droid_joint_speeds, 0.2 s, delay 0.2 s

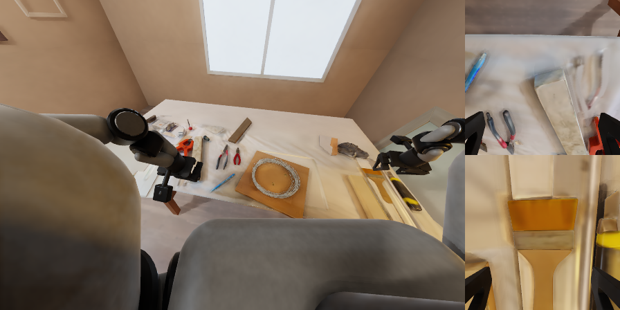R joints -47 84 -51 -76 84 52 -5, 399 -583 75, 24 -14 -96, -27 -96 7, 77. L joints -69 90 -78 -134 -70 -46 -32, 339 224 111, 25 -6 -97, 20 98 -1, 89. Torso joints 699. Base. Camera 64 60 502, 70 0 -72, 1 -100 1

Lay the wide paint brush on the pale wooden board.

[0.13, -0.21, 0.15, 0.28, -0.14, -0.07, -0.04, 0.15, 0.00, 0.00, 0.00, 0.00, 0.00, 0.00, 0.00, 0.00, 0.000, 0.000, 0.000, 0.00]
